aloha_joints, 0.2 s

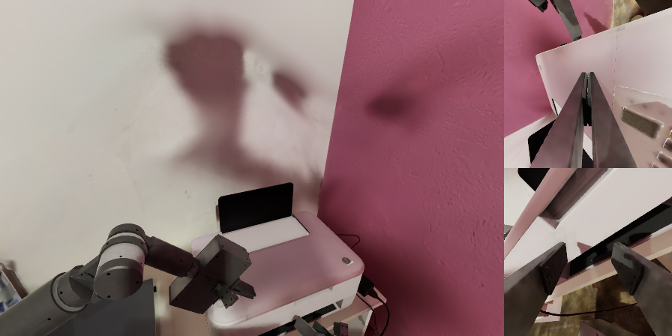R joints 100 -70 26 108 -35 -41 -81, 484 -135 84, 81 48 -34, 20 -77 -61, 51. L joints -129 -90 146 -101 -39 74 92, 516 5 162, 22 -68 -70, -22 66 -72, 0. Torso joints 503. Base. Camera 142 0 656, 90 0 -43, 0 -100 1
[-2.255, -1.570, 2.554, -1.764, -0.679, 1.289, 1.604, 0.00, 1.753, -1.215, 0.461, 1.880, -0.614, -0.724, -1.415, 0.59, 0.503, 0.000, 0.000, 0.000]

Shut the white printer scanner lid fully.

[-2.260, -1.570, 2.554, -1.768, -0.679, 1.301, 1.602, 0.00, 1.753, -1.215, 0.461, 1.880, -0.614, -0.724, -1.415, 0.59, 0.503, 0.000, 0.000, 0.000]
